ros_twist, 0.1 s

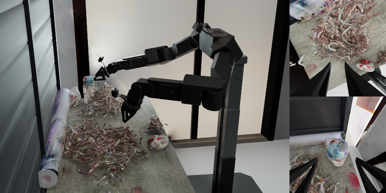R 656 -447 182, 88 -5 -47, -7 -100 -2, 98. L 501 363 227, 34 -16 -93, -39 -92 1, 35. Camera 572 1780 848, -10 -93 -34, -99 11 0

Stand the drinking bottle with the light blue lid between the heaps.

right_twist: {linear: {x: 0.078, y: -0.016, z: -0.037}, angular: {x: -0.01, y: 0.00, z: -0.09}}
right_gripper: {position: 0.099}
left_twist: {linear: {x: 0.000, y: 0.000, z: 0.000}, angular: {x: 0.00, y: 0.00, z: 0.00}}
left_gripper: {position: 0.036}
